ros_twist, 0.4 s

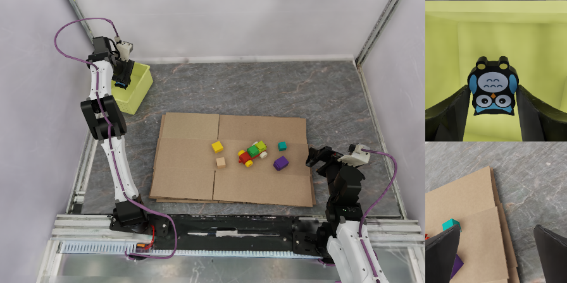R 275 -288 117, 97 -1 -24, -10 -92 -38, 85. L 570 511 65, 57 3 -82, -18 -97 -17, 52. Camera -166 -6 977, 46 10 -88, 13 -99 -4

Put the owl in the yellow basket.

right_twist: {linear: {x: 0.000, y: 0.000, z: 0.000}, angular: {x: 0.00, y: 0.00, z: 0.00}}
right_gripper: {position: 0.085}
left_twist: {linear: {x: 0.002, y: -0.002, z: -0.051}, angular: {x: -0.03, y: 0.07, z: -0.01}}
left_gripper: {position: 0.011}
